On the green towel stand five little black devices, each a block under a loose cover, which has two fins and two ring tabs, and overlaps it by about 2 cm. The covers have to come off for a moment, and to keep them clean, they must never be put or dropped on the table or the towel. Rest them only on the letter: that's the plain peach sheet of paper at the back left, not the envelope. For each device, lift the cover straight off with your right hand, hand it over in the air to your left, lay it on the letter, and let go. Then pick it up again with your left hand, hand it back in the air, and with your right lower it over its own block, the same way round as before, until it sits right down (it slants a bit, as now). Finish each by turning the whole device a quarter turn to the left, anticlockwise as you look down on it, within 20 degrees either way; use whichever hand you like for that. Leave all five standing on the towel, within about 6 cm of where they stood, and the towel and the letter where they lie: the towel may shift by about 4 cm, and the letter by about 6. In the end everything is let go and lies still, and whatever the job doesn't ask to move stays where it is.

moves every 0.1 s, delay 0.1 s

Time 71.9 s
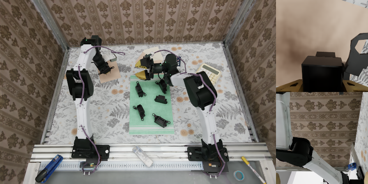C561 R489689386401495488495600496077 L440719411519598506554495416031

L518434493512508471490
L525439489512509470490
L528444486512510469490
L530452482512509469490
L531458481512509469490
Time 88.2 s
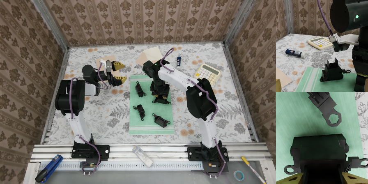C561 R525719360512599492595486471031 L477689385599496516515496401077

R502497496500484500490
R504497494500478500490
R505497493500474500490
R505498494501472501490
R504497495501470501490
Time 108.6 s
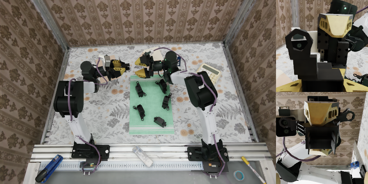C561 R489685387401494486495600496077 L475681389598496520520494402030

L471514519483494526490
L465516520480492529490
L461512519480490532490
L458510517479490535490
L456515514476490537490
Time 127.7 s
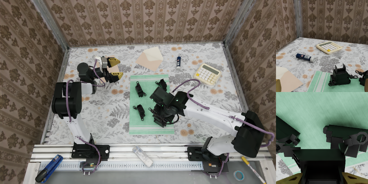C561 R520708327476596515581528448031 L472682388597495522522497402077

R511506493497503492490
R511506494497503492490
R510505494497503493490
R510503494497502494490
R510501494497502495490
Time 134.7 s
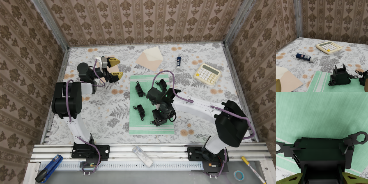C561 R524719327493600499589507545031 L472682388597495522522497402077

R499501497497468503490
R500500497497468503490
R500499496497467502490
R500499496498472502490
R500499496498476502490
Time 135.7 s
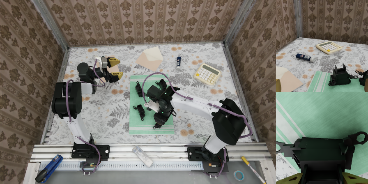C561 R524719326493600494555509583031 L472682388597495522522497402077

R498499498498498502490
R498499498498499502490
R498499498
R498499499
R498499499
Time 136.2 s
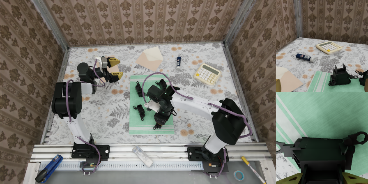C561 R524719326493599492553510584031 L472682388597495522522497402077

R498499499
hold
hold
hold
hold
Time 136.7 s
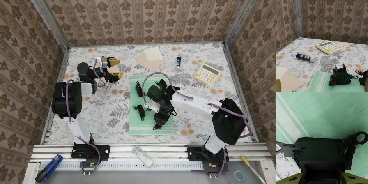C561 R524719326492599491553512584031 L472682388597495522522497402077

hold
R500499501501500500526
R500499501501500501526
R500499501501500501522
hold
hold
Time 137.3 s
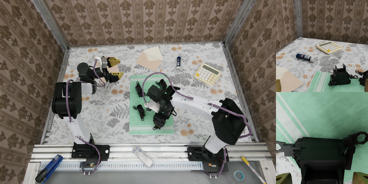C561 R524719326492599491553512584056 L472682388597495522522497402077

hold
R499492502503500503500
R498484503505500506500
R497467503510500511500
R497453504514500516500
R497457502511504512500
R498469500505508506500
R496484501499515501500
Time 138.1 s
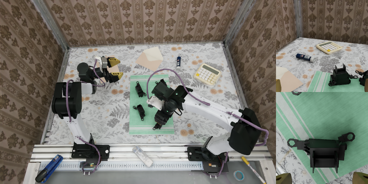C561 R523707326478598503552509585056 L472682388597495522522497402077

R495487504497522500500
R491490506496527499500
R489494508496529498500
R486498509496530498500
R486499510496531498500
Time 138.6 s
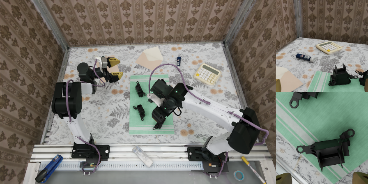C561 R520703327478598503572514568056 L472682388597495522522497402077

R485498512497531498500
R485497513497532498500
R485497512498532498500
R485498512497532497500
R485498512497531497500
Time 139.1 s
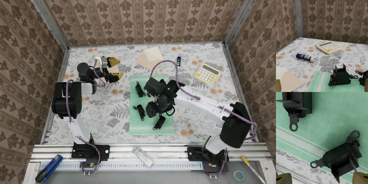C561 R515703330481598503591517538056 L472682388597495522522497402077

R485499512497531497500
R487499511497531497500
R487499510497531497500
R487499511497532496500
R487500511497532496500
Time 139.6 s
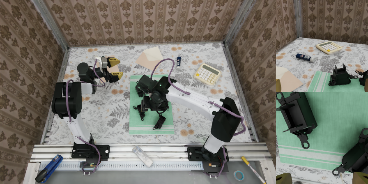C561 R509703334483599503599517502056 L472682388597495522522497402077

R487501511497532496500
R488501510497531496500
R488501509497531495500
R488501509497531495500
R489502509497531495500
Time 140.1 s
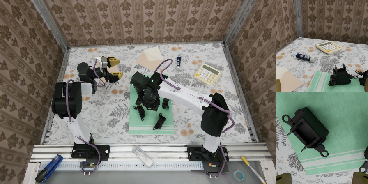C561 R503703337485599502593514466056 L472682388597495522522497402077

R490503508496531495500
R491503508496531495500
R490503508496531495500
R493503506497527495500
R496503505497523495500
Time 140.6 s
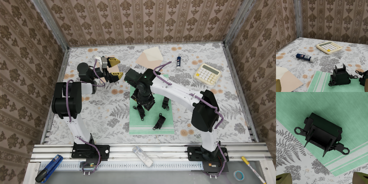C561 R497702341487599501575510435056 L472682388597495522522497402077

R499504503497520494500
R499504503497519495500
R499507503497520494500
R499509503496521494500
R499512503496518493500
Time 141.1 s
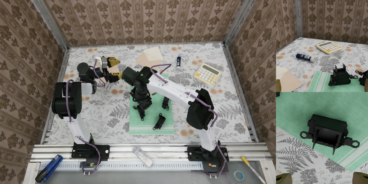C561 R495703342488599499558506419056 L472682388597495522522497402077

R500514502496515493500
R501514501496511493500
R502511500497508494500
R502510500498506494500
R502511499498504494500
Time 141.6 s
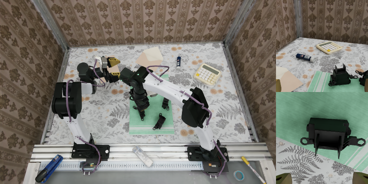C561 R494706343492600497547501412056 L472682388597495522522497402077

R502510499498503494500
R503510499499502495500
R503508499499502495500
R503507499499502495500
R503506499499502495500
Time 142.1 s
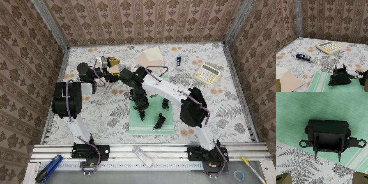C561 R494707343493600496545499411056 L472682388597495522522497402077

R503506499499502496500
R503506499499502496500
R503506499499502496500
R503505499500501496500
R503504500500501497500
R502501501
hold
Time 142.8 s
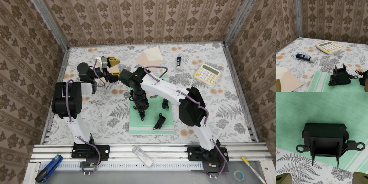C561 R494709343496600494543496410056 L472682388597495522522497402077

hold
hold
hold
hold
hold
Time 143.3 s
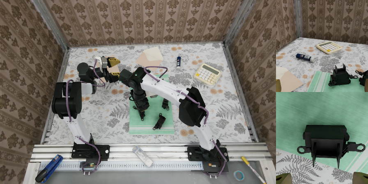C561 R495709343497600495543497410056 L472682388597495522522497402077

R499507496499499498500
R499514494498498497500
R499514494498498497500
R500515495498499497500
R502515497498499497500
R503516498498499496500
R503517498498499496500
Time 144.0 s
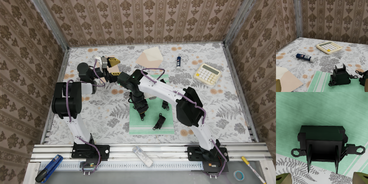C561 R494713342500600493545494411056 L472682388597495522522497402077

R503517498498499496500
R502513497498499497500
R502512498
R502513498
R502511498
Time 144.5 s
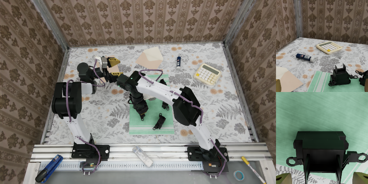C561 R494716342504600491545491411056 L472682388597495522522497402077

R502511498
R501509499
R500508500
R500508500
R500508500
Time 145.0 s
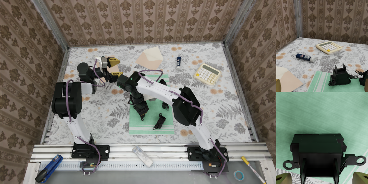C561 R495717341505599491544489411056 L472682388597495522522497402077

R499506500
R498502501
R498500501
hold
hold
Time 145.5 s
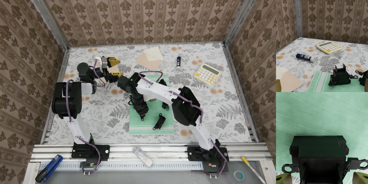C561 R495719341504599491545490411056 L472682388597495522522497402077

hold
hold
R500499499499500499460
R500499500499500499460
R500499500500500499464
